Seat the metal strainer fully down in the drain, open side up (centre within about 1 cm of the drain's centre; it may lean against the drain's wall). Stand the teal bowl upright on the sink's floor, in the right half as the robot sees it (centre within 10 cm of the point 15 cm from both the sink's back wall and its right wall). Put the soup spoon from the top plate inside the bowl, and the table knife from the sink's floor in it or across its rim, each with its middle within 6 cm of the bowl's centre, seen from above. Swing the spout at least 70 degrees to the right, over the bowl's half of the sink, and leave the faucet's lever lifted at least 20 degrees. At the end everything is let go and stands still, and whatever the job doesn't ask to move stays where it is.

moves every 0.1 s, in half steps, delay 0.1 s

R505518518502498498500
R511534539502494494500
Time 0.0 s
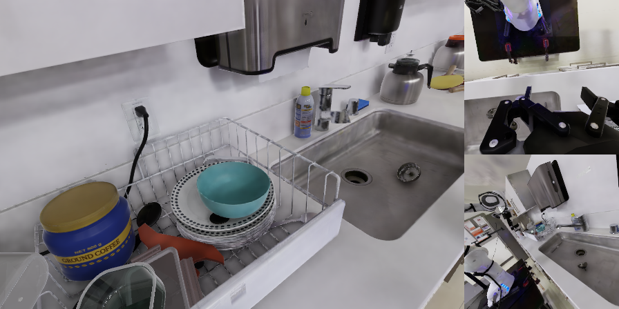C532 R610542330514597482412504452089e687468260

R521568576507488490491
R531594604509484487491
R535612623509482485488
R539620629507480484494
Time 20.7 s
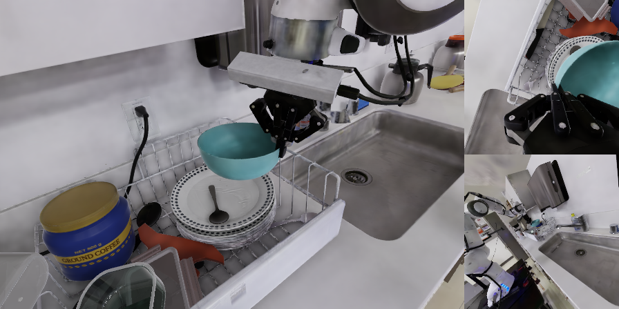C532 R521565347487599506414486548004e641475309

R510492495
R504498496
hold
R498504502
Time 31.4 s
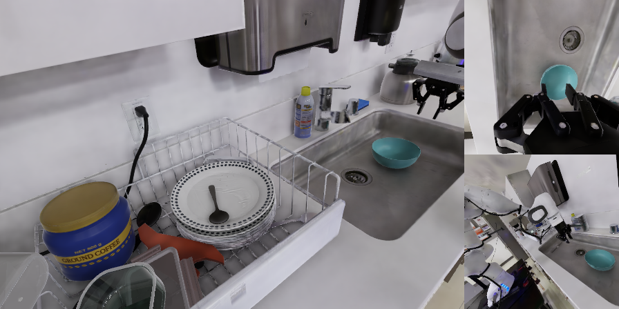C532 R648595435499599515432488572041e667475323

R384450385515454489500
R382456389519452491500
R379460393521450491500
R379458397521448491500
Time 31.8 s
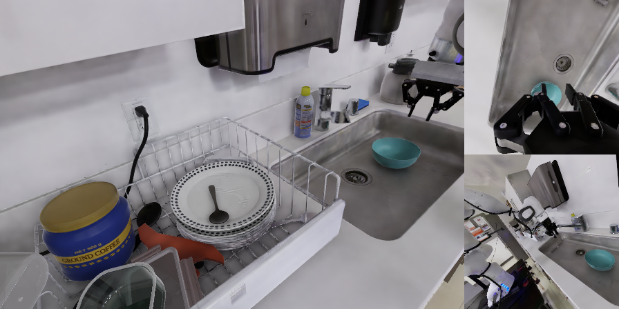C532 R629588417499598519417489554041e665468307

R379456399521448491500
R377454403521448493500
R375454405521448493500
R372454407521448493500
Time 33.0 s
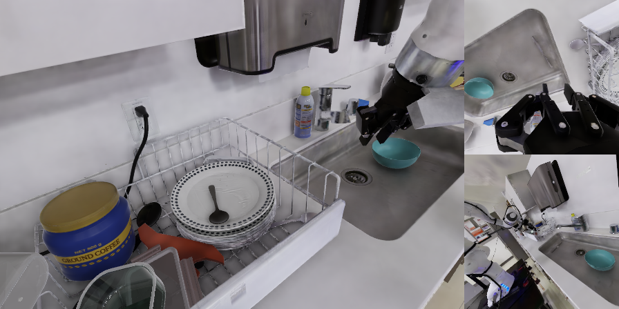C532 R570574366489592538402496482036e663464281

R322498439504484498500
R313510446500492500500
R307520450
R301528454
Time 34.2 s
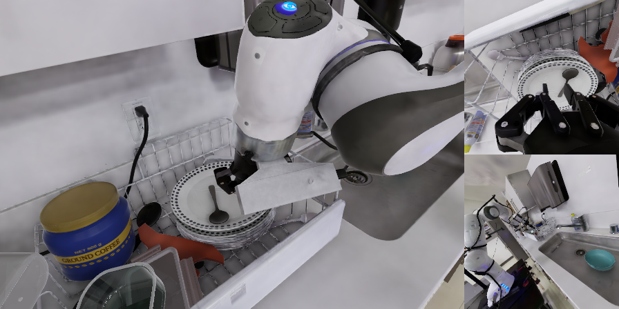C532 R503588347487591538404497472036e624488311

R382594584
R413562560
R441534542
R462514529
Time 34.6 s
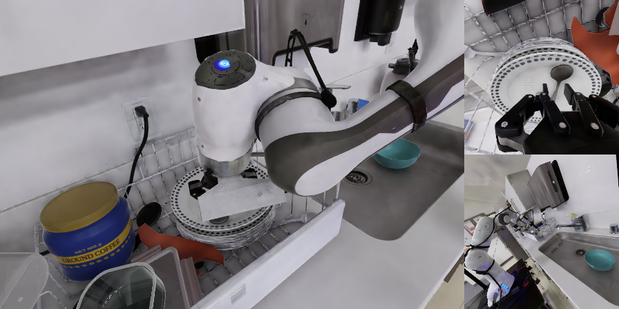C532 R490601355488592536403497474036e611504316

R474504524
R482504523
R482504521
R485500519
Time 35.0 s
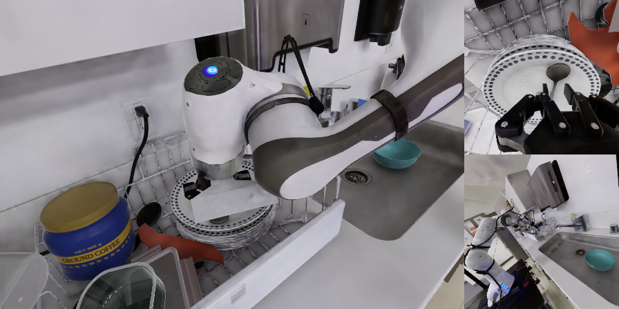C532 R488603357489592537404499473036e609509316

R489494515
R493492510
R498492504
R500494500
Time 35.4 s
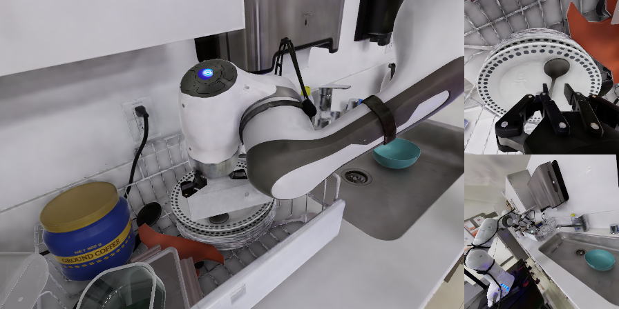C532 R486603359488592537404498473036e607511317

R502498498
R504500496
R504500498
R504500498
R504500498
R504500498
R504500498
R504500498
R504500498
R504500498
R504500498
R504500498
R504498500
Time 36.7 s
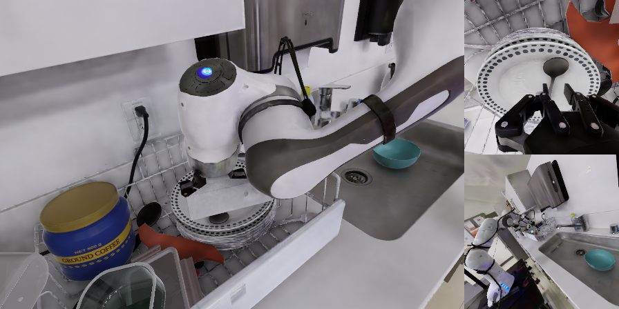C532 R485602359488592537404498473036e607511316

R504498500
R502496500
R502496500
R502500504498502500500
R499506508496504498500
R499510508496504498500
R495514510494506498500
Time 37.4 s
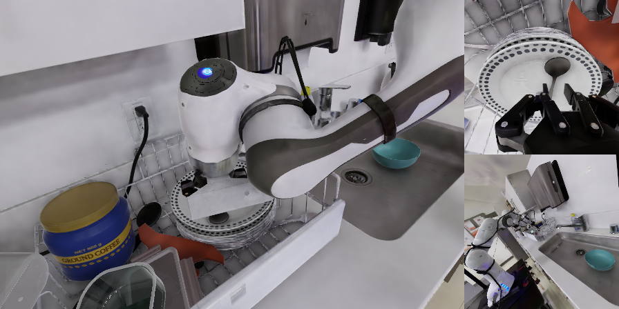C532 R486603359489592538404499474036e607511317

R491516509492506497500
R487518507492506499500
R483522507490506499500
R481526509490506499500
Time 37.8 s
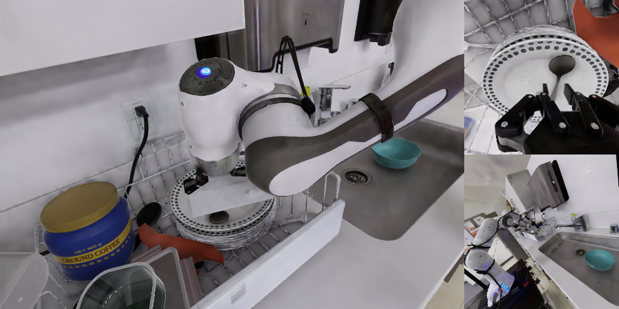C532 R488603361491592538403500476036e607512317

R479526507490506499500
R477528506490506499500
R478530504492504499500
R478526502492502499500
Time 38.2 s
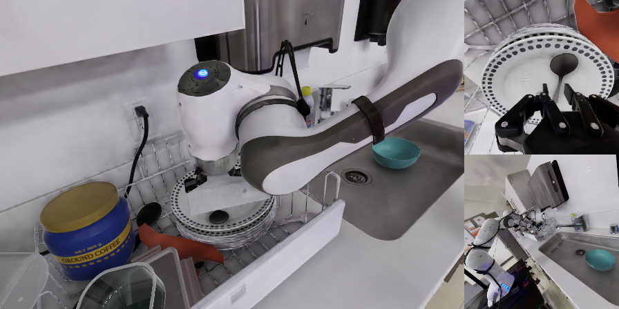C532 R488605363493593536402501479036e606514317

R478528500494500500500
R480528501494500500500
R482526501494500500500
R482526501
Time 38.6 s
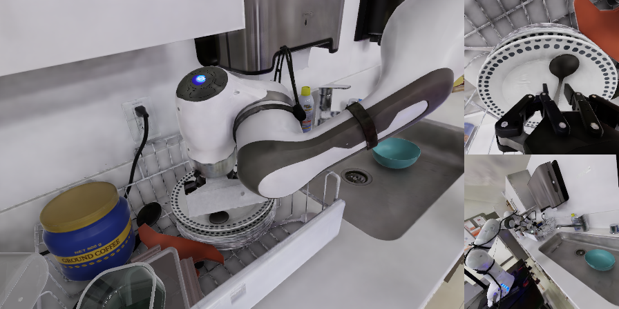C532 R487607363493593536402501480036e605516318

R482524499
R482526499
R482526497
R480526499
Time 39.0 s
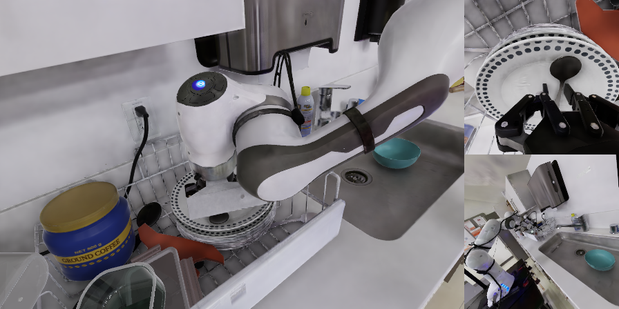C532 R487609363494593536402501480036e605518318

R480526499
R480526499
R480530499
R480530499494500502465
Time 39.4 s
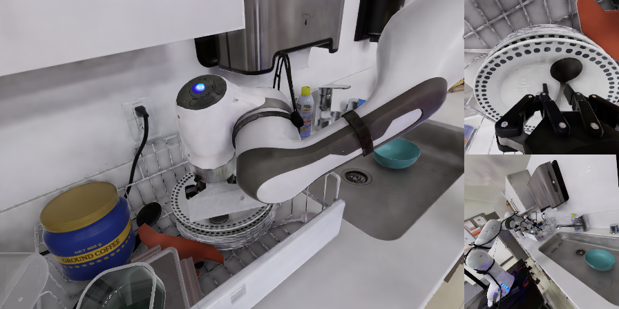C532 R487610363494593536402501480036e604518318

R480530499494500502465
R482530497494500502468
R486532497494500502479
R486532497494500502489
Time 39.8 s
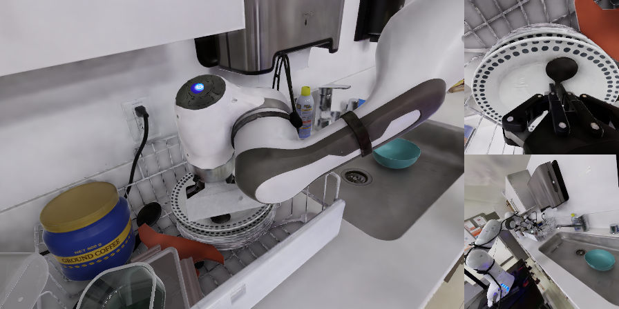C532 R487610363494593536402501480011e604519317

R486532497494500502490
R500500500500500500490
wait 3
R505480490502500502490
R511460481504500504490
R525436464506500504490
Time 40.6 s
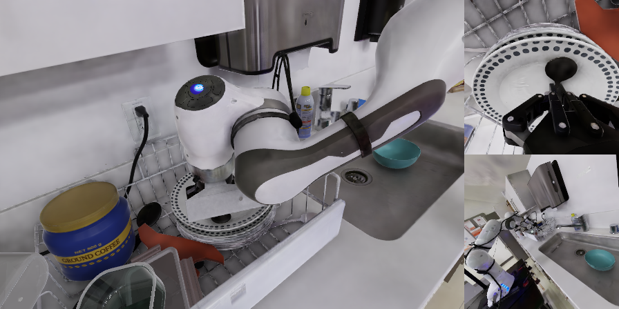C532 R487610363494593536402501480010e604517317

R536414448508502507490
R561390426509502509490
R581374408509502509490
R611368406509502509490
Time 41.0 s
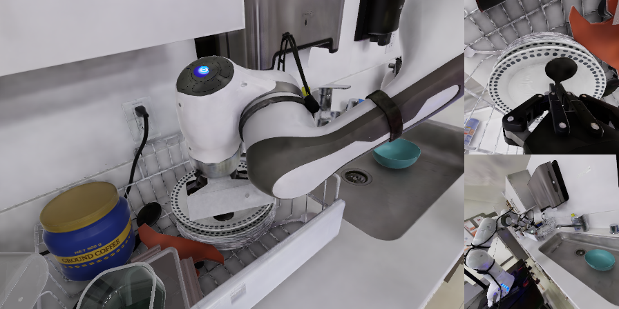C532 R490599356492592539402500480010e609506314

R635368409507502509490
R664388444505500508490
R686406479504500506490
R699432518504500504490
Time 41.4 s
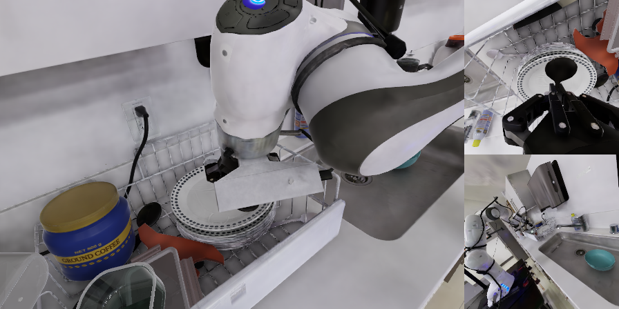C532 R505582346490590542402498480010e624485307

R702450541
R695460550
R689462552
R681466555502498504490
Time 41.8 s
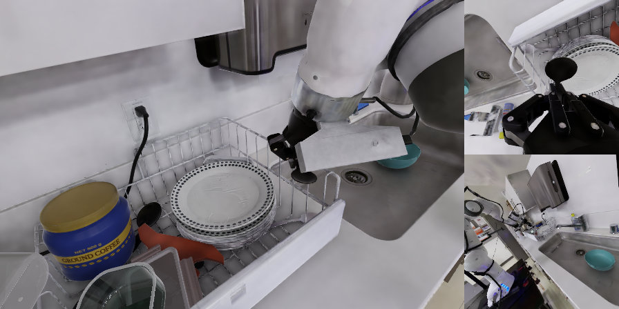C532 R533575354491590543402498482010e644471298

R674470559504502504490
R666482568506508502490
R655494573508510503490
R642510582508516501490
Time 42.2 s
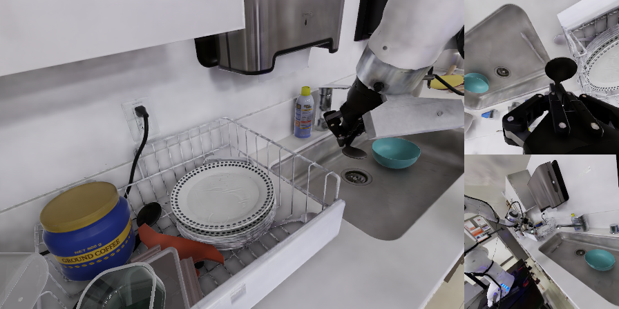C532 R560573367493590544401499488010e658465289

R632524592510522501490
R621534603512526499490
R610542610512530499490
R604546614512534499490
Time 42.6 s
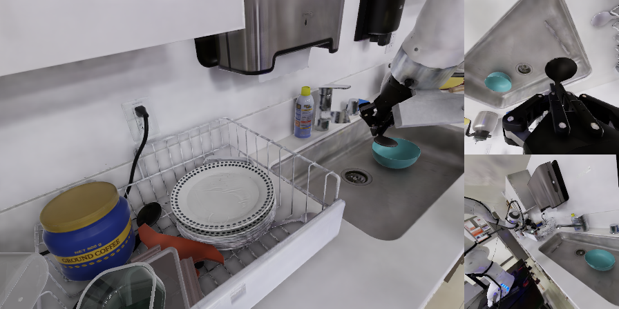C532 R584577382502588547400501503010e663465287

R596552617512534501490
R592558621512536501490
R589558627512536501490
R585558634512536499490
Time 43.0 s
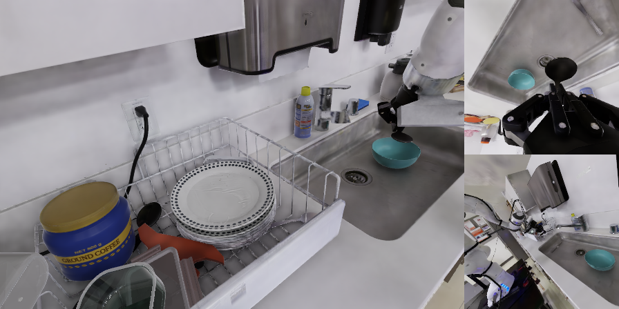C532 R605585398515586549403503524010e662466295

R584558638514536499490
R586558643514536497490
R588558645512538497490
R590560647512538495490
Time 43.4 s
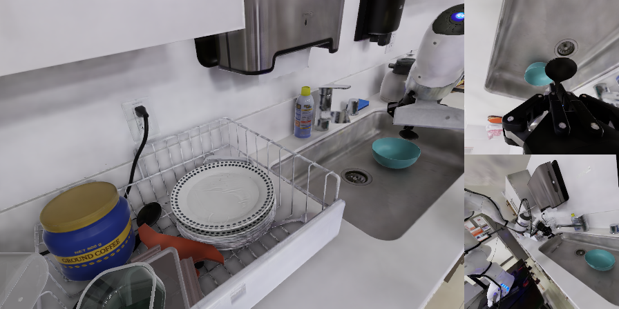C532 R624593415526583549410502544010e661469308

R590562649512538495490
R583572650512532495490
R575584652512528495490
R560596647510522495490
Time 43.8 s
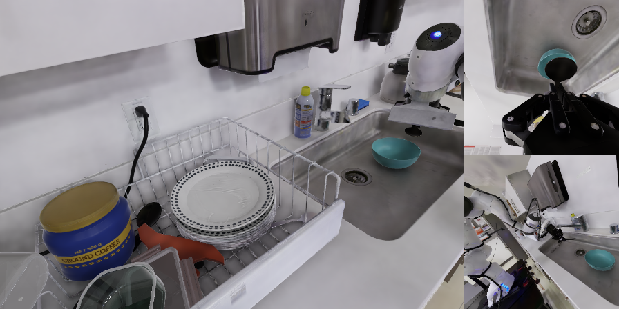C532 R642602433537581545422502562010e659477323

R546606644510516497490
R528618638508508497490
R516624634508504499490
R506632633508498501490
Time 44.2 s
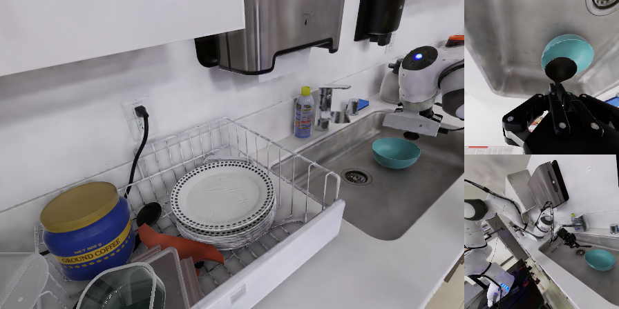C532 R654616449544579542429503570010e657489339

R502636633508496503490
R498632618508494503490
R494626606506494502490
R486612581506492502490
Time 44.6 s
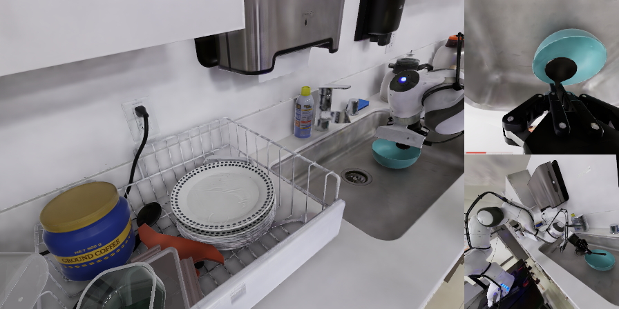C532 R659634462546578542430503572010e656506351

R479600563506492502490
R477580546506492504490
R473562536506492504490
R474550532506494504490
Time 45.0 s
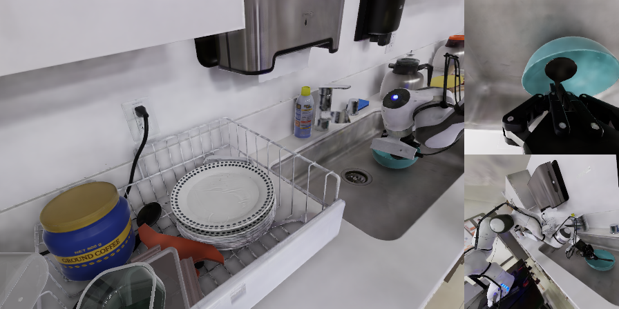C532 R660647467546578542430503571010e655519357

R474544528506494504490
R474534524506494504490
R476524522506494504490
R476516520506494504490
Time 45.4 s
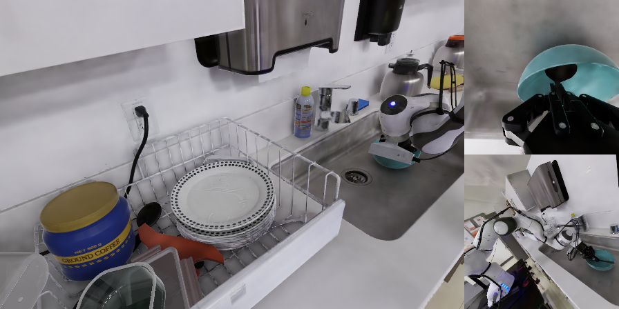C532 R660652468546578542429503571010e655524358

R476512520506496504490
R475512518506496504490
R479512515504496502490
R483512509
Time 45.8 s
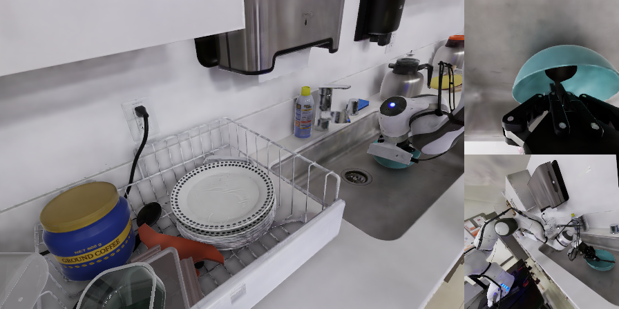C532 R659653470545578544429501570010e655526359

R490508503
R494502502
hold
hold
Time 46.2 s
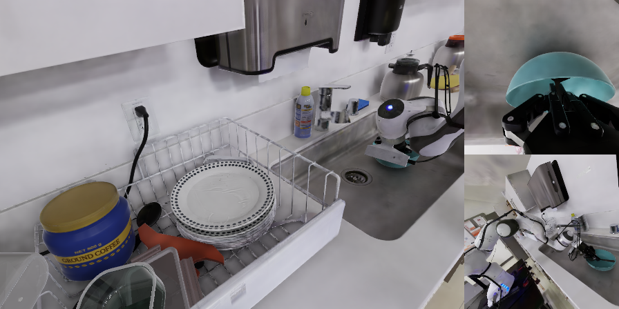C532 R657654471544578545428500569010e655527359

R502498498
R504498496
R504498496
R504498496
R504498496
R502498496
R502498496
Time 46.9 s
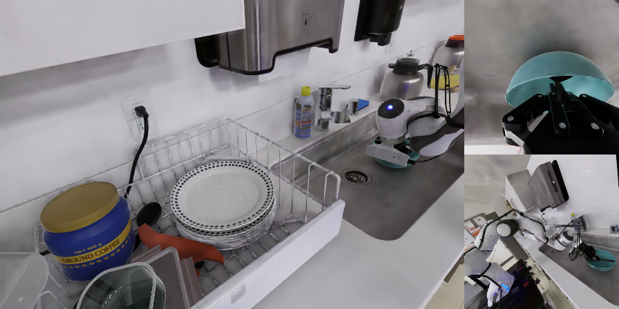C532 R657654471544578545428500569010e655527359

hold
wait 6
R500498496500500500522
R500498496500500500522
R500498496500500500521
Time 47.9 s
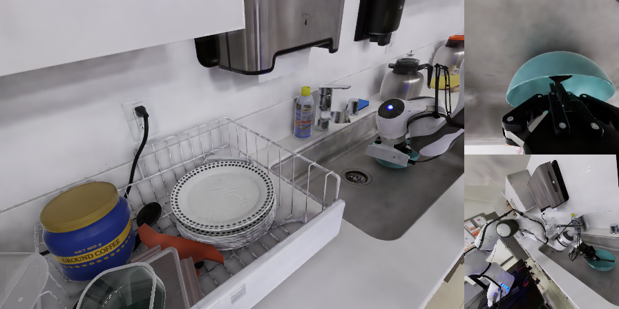C532 R657654471544578545428500569016e655527359

R500496498500500500511
R494474494
R489452489
R476436476498496500500
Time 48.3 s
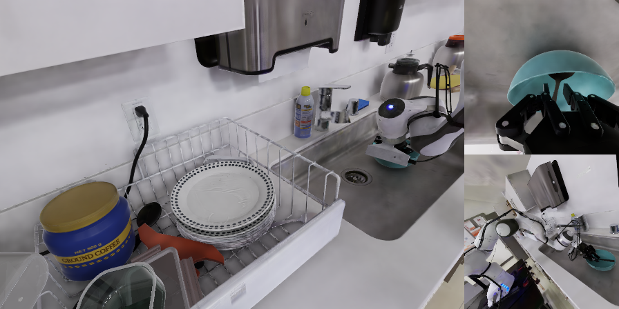C532 R657653471543578545428500569032e655526359

R467426464496492500500
R437442433490478499500
R412460407484464499500
R392480386478452498500
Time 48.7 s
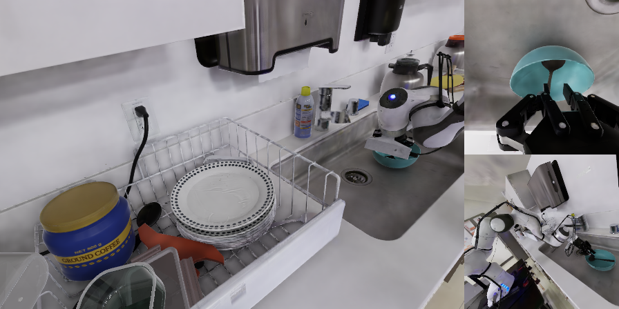C532 R650644466540579547424500565032e654517356

R385492375474444498500
R383496371474440498500
R383496373474438498500
R385494377474438498500
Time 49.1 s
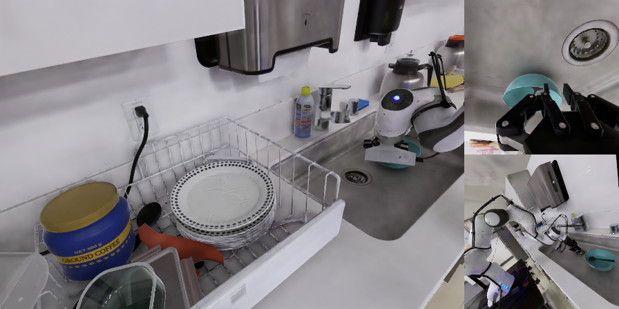C532 R631644449527585546409506541032e651507350

R384492381474438498500
R384494385476436498505
R384498387476436498505
R382508391474436498500
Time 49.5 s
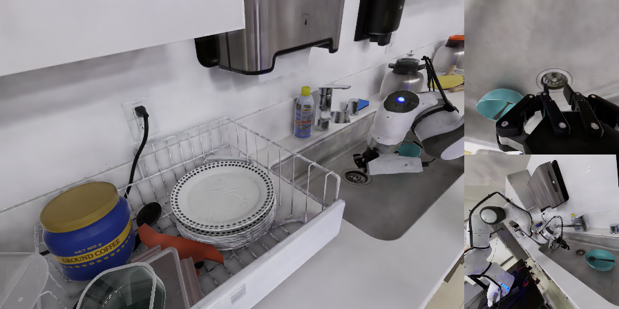C532 R611644430512591541401510508036e650501346

R379516397474436500500
R374528407472436500500
R374540417470436502500
R375554429470434502500
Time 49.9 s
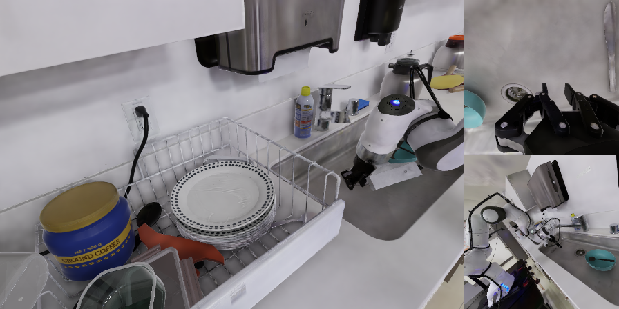C532 R591645411501595531404510472037e648500345

R376570439470434502500
R393572458474446500500
R405570477478456500500
R438554500484474501500
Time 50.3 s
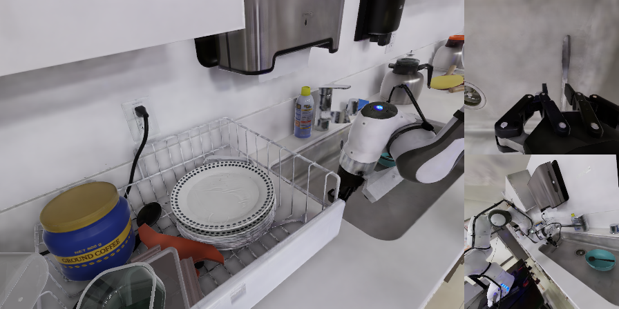C532 R574651398493598516419504441037e648505348

R463540515490488501500
R484530525494498502500
R494522528
R494520526
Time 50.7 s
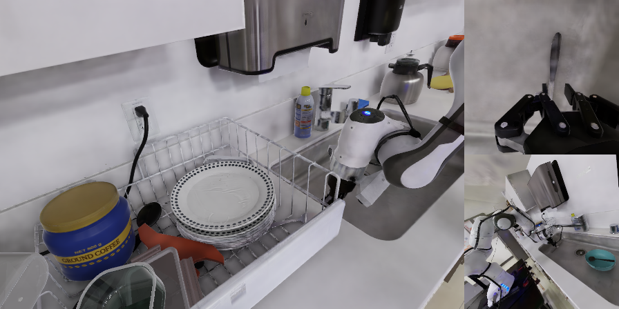C532 R569654396491599511425501433037e648511351

R492518524
R493516520
R493512514
R495508508
